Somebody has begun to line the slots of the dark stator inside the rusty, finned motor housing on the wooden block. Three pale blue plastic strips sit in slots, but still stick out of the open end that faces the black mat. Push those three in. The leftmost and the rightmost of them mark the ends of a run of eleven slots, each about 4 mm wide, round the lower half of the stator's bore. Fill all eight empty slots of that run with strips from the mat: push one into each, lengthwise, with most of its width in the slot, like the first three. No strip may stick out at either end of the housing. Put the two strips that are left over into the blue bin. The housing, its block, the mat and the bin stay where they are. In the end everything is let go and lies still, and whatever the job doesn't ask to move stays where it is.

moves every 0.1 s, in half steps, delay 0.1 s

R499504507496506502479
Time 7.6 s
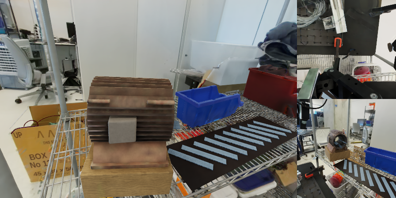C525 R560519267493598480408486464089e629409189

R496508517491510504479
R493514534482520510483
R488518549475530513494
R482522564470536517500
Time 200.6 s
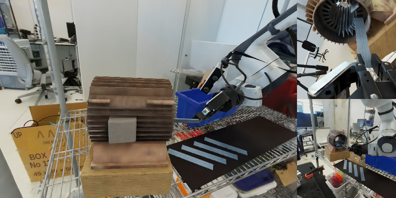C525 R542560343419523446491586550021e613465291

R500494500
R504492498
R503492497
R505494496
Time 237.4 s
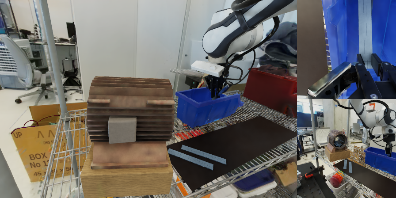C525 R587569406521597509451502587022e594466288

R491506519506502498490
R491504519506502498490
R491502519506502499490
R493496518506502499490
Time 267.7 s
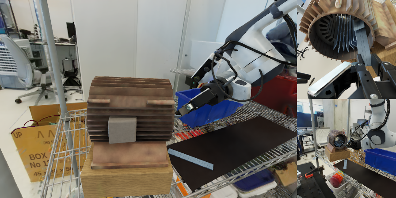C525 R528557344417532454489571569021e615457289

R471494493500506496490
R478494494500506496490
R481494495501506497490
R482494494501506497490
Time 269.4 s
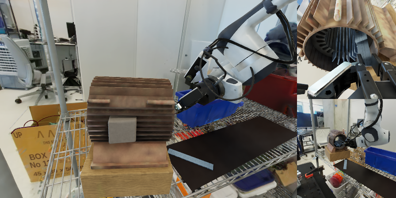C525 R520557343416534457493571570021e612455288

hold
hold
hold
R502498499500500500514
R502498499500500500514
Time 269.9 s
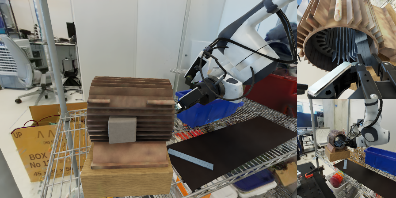C525 R520557343416534457494571570021e612455288

R502498499500500500514
R502498499501500502507
hold
R498498496
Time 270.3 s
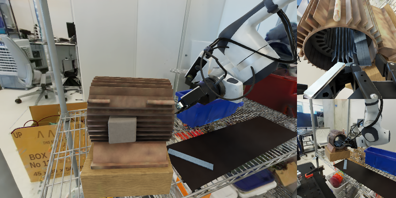C525 R520557344416534458494571570036e612455288

R498498494
R498498494
hold
hold
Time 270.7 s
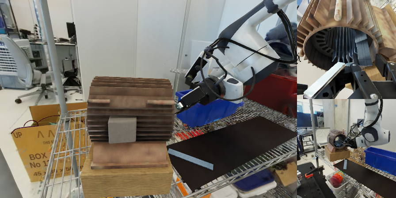C525 R520557343416534458494571570036e612455288

hold
R506502499
R513504499
R523506497
R530510494
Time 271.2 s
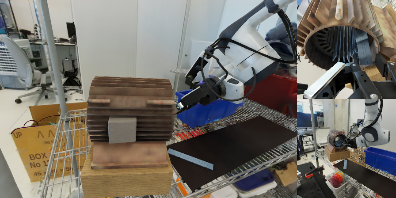C525 R521557343416534458493571570036e612454287

R533510490
R534510488
R528506488
R521500489
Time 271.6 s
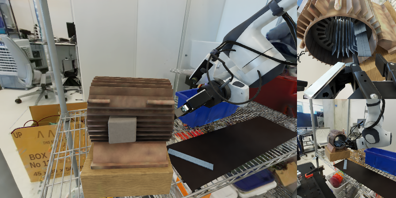C525 R524558342415533459494571570036e614454287

R513498490499496498479
R509496492499496498479
R494498492499496498483
R482498493499496498493
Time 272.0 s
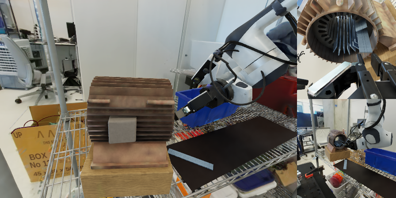C525 R526558341415533459494571570018e615453287

R468500492
R457500492
R452502494
R451504502
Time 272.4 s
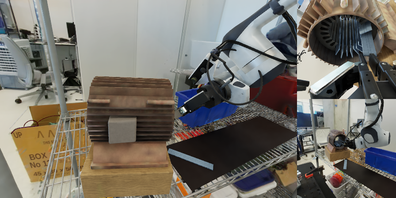C525 R522557339416533457492571570015e613453287

R450506504
R451506508
R463506511
R476508515
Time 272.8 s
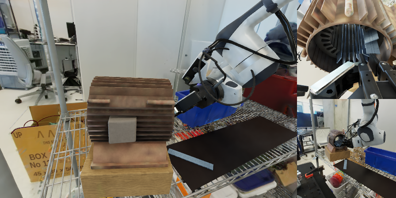C525 R516557338416533457491570571015e611453287

R486508517
R491508519
R513506520
R535504522
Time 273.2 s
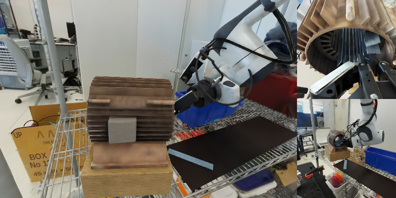C525 R514557338416534457492570571015e610453287

R564514516505506496521
R585522510512510493521
R576518500513508494518
R570526485523514492508
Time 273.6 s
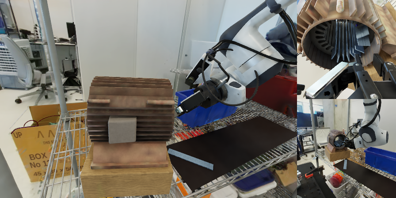C525 R522559341415536461496569573032e612452286

R561534476530518489500
R560544468538522486500
R563548460541522485500
R567546458543522484500
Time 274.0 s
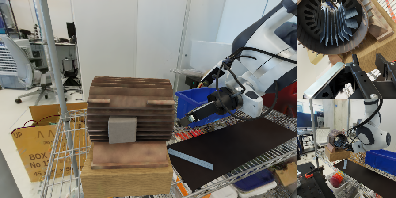C525 R530565341413544476507557582036e616446283

R567544458543522484500
R568542460544522486500
R567540463544522486500
R564540466544522486500
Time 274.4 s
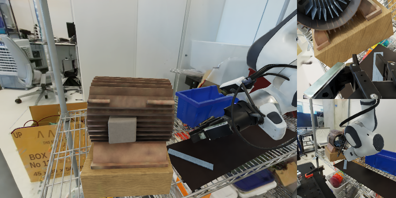C525 R540574337415553499522538590036e617439279

R563540469544522486500
R558540473543520488500
R551538478539518490500
R537526489529512492500
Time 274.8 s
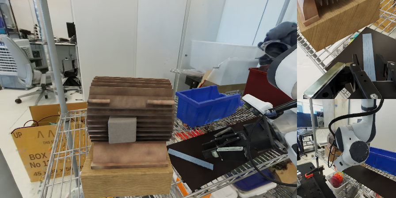C525 R550582332421557521536516592036e620437278

R524526496524508494500
R514526503520506496500
R508528508517506499500
R501524508513504501500
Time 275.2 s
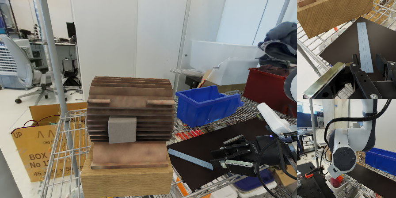C525 R555586329425558532542504590036e621438278

R498524510510502502500
R494522511506500504500
R490522513506498504500
R489522515504498505500
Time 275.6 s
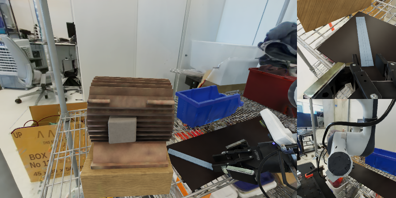C525 R556589328427558535544501590036e622440280

R488524518504500505500
R487526521504500505500
R486522519506500504500
R486518519506500504500
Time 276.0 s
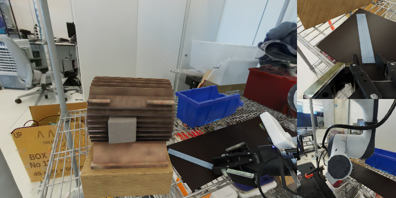C525 R557591328426558535544502590036e622441281

R486512519506498504500
R487510521504498505500
R487508521504498505500
R486506519504498505500
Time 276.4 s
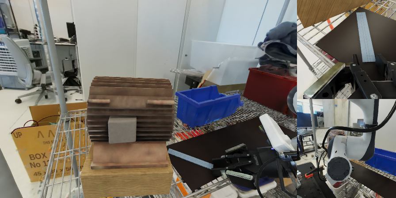C525 R557592328426558535544501590036e622442282

R488508514
R492508508
R494506502
R500504500
